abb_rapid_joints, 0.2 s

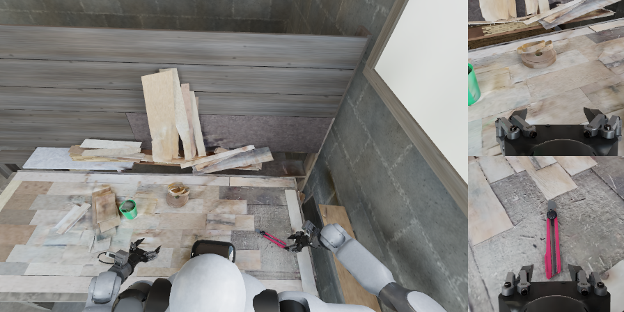R joints -96 -4 40 111 46 -23 -43, 370 -301 54, 22 44 -87, 90 -45 0, 58. L joints 121 -70 -72 -136 -26 29 29, 298 341 93, 79 -20 -59, -26 -96 -2, 90. Camera -107 -40 1199, 67 3 -74, 8 -100 3
T_ROB_R: MoveAbsJ [-96.0,-3.8,40.3,110.6,45.9,-23.2,-43.4], vmax, fine, tool0;
T_ROB_R: g_MoveTo 57.8;
T_ROB_L: MoveAbsJ [120.9,-70.5,-72.0,-135.8,-25.9,29.1,28.8], vmax, fine, tool0;
T_ROB_L: g_MoveTo 89.8;

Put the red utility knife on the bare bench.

T_ROB_R: MoveAbsJ [-96.2,-4.1,40.4,110.5,46.1,-23.0,-43.2], vmax, fine, tool0;
T_ROB_R: g_MoveTo 58.4;
